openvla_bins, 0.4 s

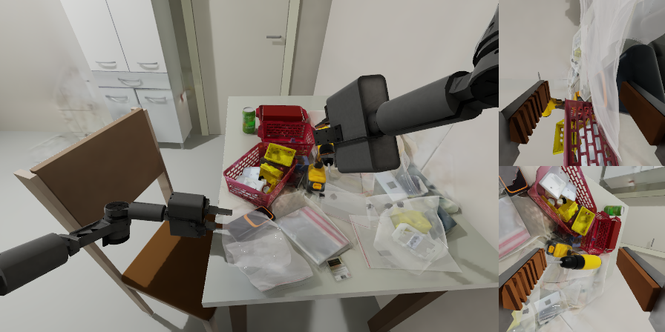R 155 -54 450, -18 5 98, -16 -99 2, 55. L -64 150 602, 99 12 9, -16 80 58, 54. Base. Camera 575, 0 -77 -64

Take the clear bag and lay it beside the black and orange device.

128 128 128 128 128 128 209 96 122 123 128 128 128 200 128 128 128
